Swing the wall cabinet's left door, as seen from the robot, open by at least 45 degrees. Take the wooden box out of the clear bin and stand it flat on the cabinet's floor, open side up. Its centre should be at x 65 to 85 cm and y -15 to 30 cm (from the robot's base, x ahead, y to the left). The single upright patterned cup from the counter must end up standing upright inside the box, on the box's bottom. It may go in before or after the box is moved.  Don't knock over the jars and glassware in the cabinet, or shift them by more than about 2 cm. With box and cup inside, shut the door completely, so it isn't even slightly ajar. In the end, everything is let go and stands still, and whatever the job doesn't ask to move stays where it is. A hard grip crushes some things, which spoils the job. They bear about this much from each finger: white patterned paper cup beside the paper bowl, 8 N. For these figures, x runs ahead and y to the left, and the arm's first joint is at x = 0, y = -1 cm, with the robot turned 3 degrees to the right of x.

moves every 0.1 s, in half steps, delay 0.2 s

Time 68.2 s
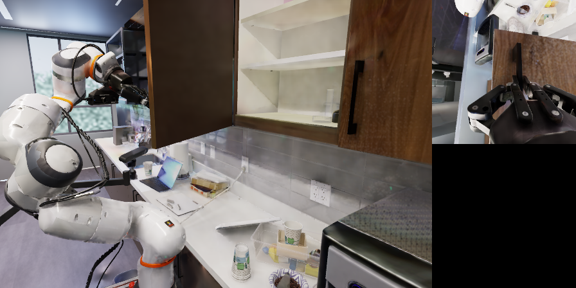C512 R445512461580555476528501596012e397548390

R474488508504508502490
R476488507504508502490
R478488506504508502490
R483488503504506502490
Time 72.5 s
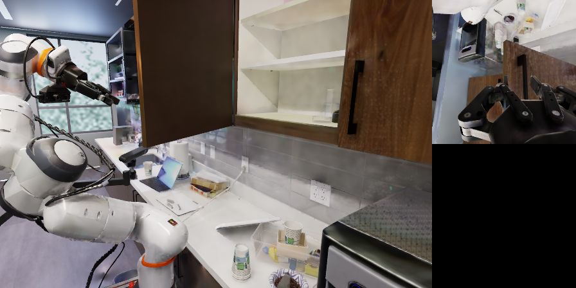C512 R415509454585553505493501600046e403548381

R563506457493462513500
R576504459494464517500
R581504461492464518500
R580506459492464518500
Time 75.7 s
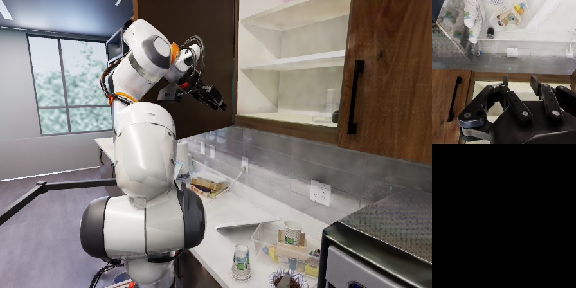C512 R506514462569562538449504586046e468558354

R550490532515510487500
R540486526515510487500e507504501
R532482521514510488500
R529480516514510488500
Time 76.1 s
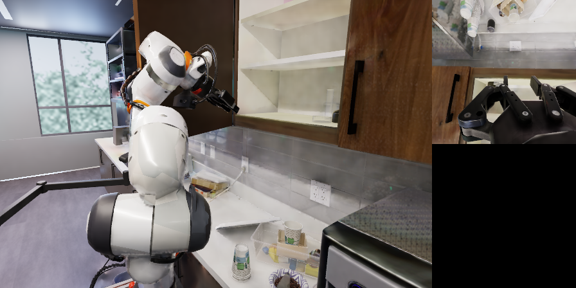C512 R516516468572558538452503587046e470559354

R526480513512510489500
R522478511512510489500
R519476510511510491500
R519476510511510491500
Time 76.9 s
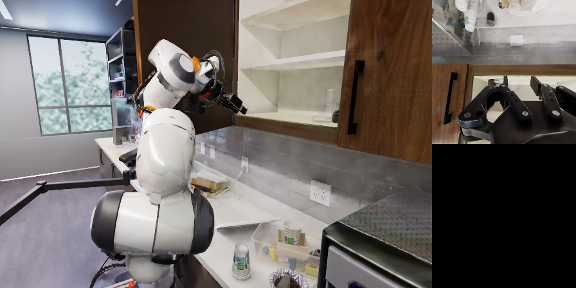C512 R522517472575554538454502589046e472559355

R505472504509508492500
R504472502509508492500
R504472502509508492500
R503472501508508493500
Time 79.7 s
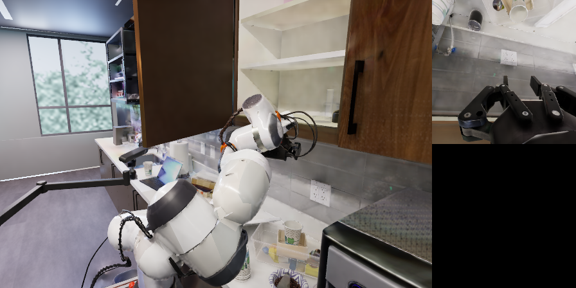C512 R577574495550568554423505564046e492568359

R492718543509454504500e541608491
R475706537512456505500e534606490
R461690533514460504500e526604490
R451670528515464503500e519598489
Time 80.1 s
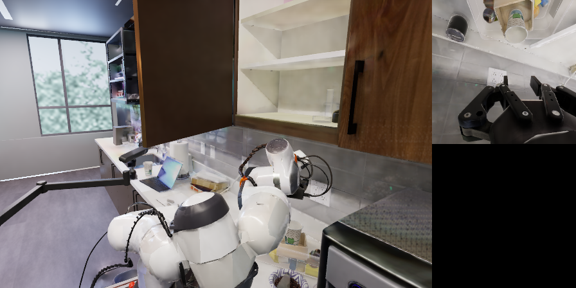C512 R581612501535570562411503546046e499577360

R446648522516470500500e512592489
R444624518516474500500e505582488
R448596513516478500500e499572487
R456566511514484501500e496562489
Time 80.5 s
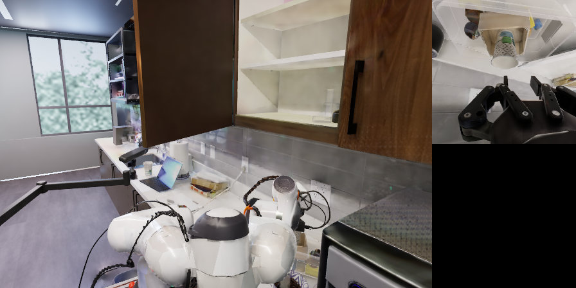C512 R575640504524569569405500532046e503586360

R467534507512488500500e493550488
R478508506511492499500e490540487
R487490505511494499500
R490486503511496499500
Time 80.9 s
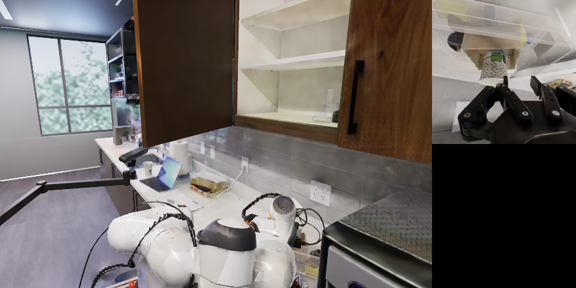C512 R570651505519567571404499527046e504591361

R490486503509498500500
R490486503509498500500
R490486503509498500500
R491488500509498500500
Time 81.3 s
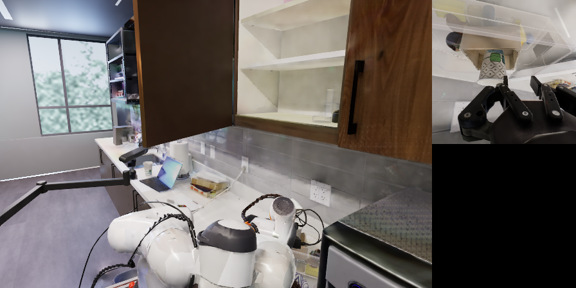C512 R570650506519567572403499526046e504592360

R493490499507498501500
R495494496
R497496495
R497498495
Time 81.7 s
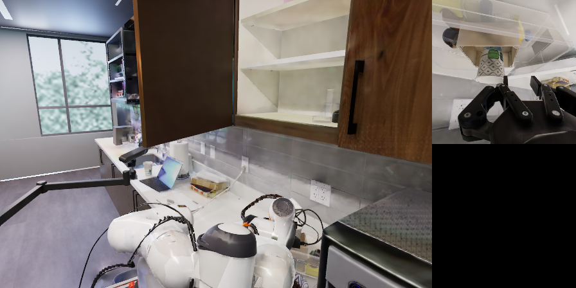C512 R569649506518564574403498525046e503594360

R498502497
hold
R499504498
hold
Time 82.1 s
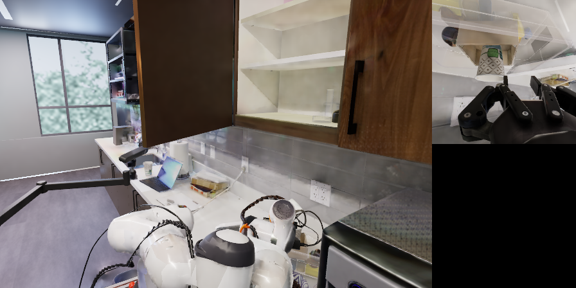C512 R569648506518563576403498525046e502596359

hold
hold
hold
hold
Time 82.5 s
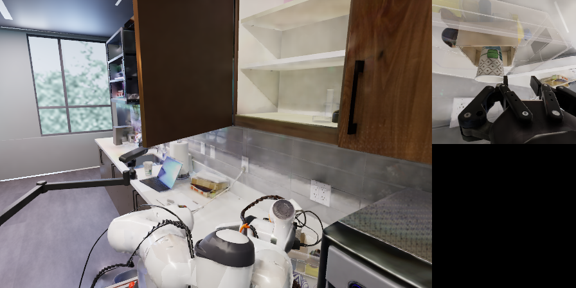C512 R569649506518564575403498525046e502596359

hold
hold
R502506503498500501476
R504512507497500499476
R508536526497502499476
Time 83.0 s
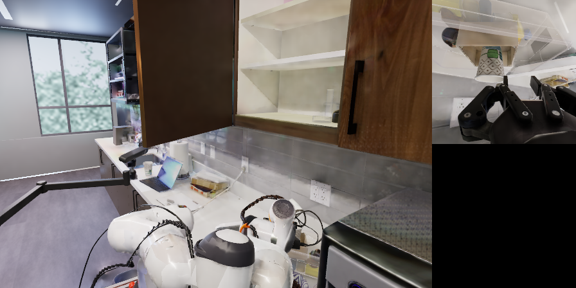C512 R569649506518564575403498525045e503596359

R515558542497502499490e555484552
R519558542e556480554
R529566551498506497500
R534568552497508495500
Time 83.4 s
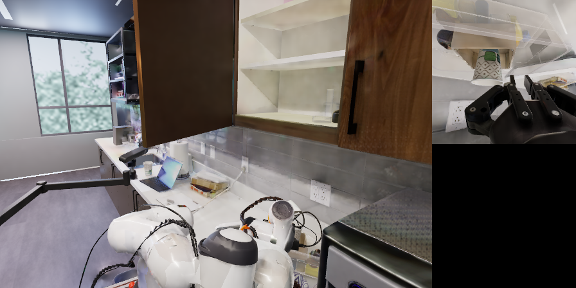C512 R568654509516564575403497523022e506596362

R534564548497508495500
R531560542498506497500
R530556536500506496500e546502557
R527550528502506496500e536502548
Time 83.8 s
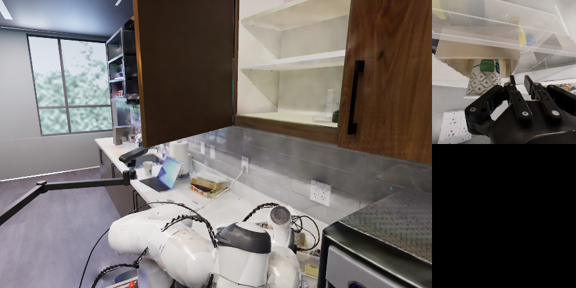C512 R570664516518566573403499525022e513597369

R523548521502504496500
R519540512
R518532508
R515520506e515494522
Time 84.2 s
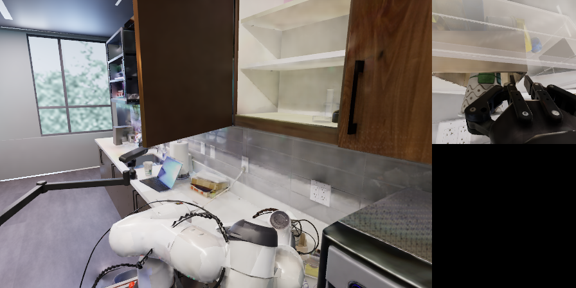C512 R572671520518566573403499525022e517598374

R512512505e513492518
R510508506
R511506503
R511504503501504497479
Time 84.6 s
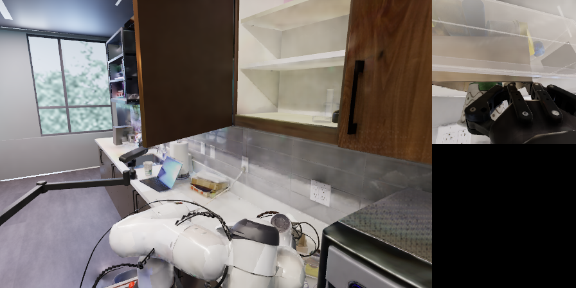C512 R572672520519566573403499525022e518599376

R510504501501504497479
R507504501499502498479
R504504500499502498493
R503504498497500499495
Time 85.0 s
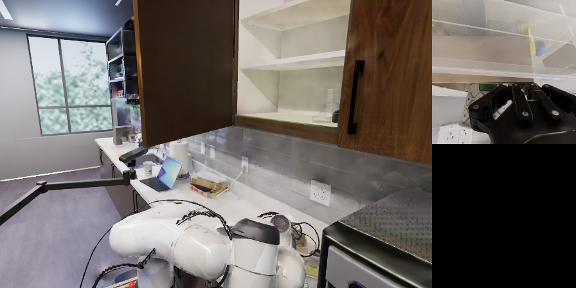C512 R573672521520565574404500527006e519598377

R503504498497500499495
R502504496500500500495
R501502497
hold
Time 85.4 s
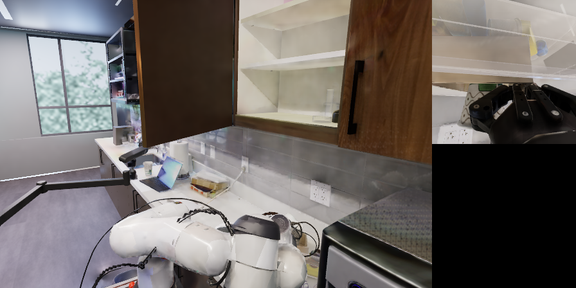C512 R574673520521565573404501527006e520597378

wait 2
R499498498
R499494498
R497482499
R497470499
R497456499e494466494
R497442499e492456493
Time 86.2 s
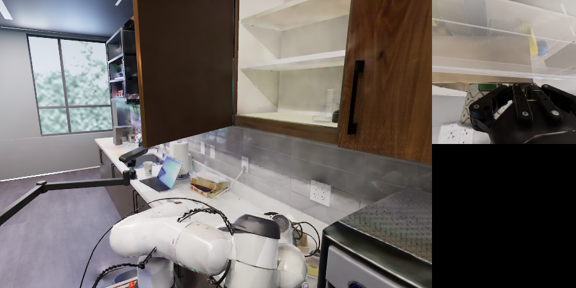C512 R574673520521565573404501527006e520596378

R496436500
R490438499
R485452497
R482466496
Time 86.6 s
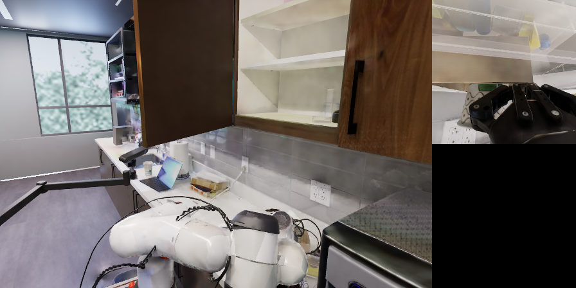C512 R576667521522565573404500528006e520593378

R482476496
R482480496
R483480498
R485480497
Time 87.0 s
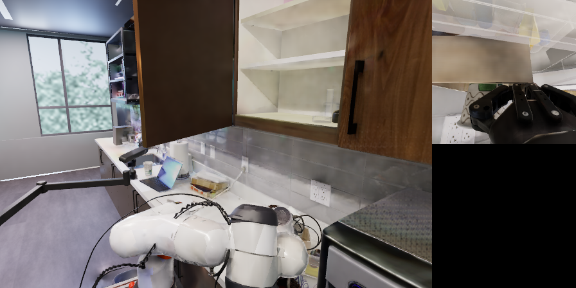C512 R576666521522565572404501528006e519590378

R487480498
R491486496
R495494496
hold
